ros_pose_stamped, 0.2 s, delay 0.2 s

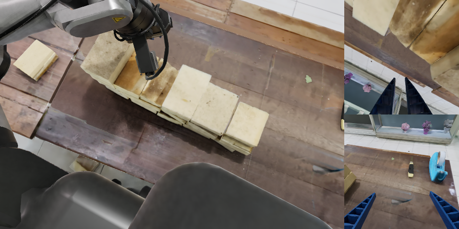R 341 -418 247, 77 30 -57, 36 -93 0, 101. L 437 247 251, 31 -11 -94, -54 79 -27, 16. Camera 123 33 885, 22 12 -97, 46 -89 0
right_pose: {position: {x: 0.3408, y: -0.4179, z: 0.2466}, orientation: {x: -0.870, y: -0.165, z: -0.458, w: 0.085}}
right_gripper: {position: 0.1010}
left_pose: {position: {x: 0.4366, y: 0.2466, z: 0.2512}, orientation: {x: -0.305, y: 0.937, z: -0.102, w: 0.134}}
left_gripper: {position: 0.0165}

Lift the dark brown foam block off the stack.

left_pose: {position: {x: 0.4498, y: 0.2143, z: 0.2080}, orientation: {x: -0.080, y: 0.994, z: -0.023, w: 0.072}}
left_gripper: {position: 0.0006}
